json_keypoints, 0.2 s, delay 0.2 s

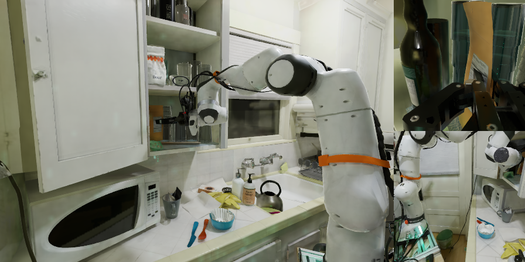R 743 -255 492, 96 25 -11, 25 -97 0, 12. Camera 179 560 541, 39 -91 -10, -92 -39 0
{"arm": {"points": [627.1, -284.4, 504.2, 738.8, -239.5, 491.6, 746.6, -270.1, 491.5]}}

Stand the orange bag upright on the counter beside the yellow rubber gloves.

{"arm": {"points": [627.3, -282.3, 504.7, 740.3, -242.6, 491.9, 745.4, -262.4, 491.8]}}
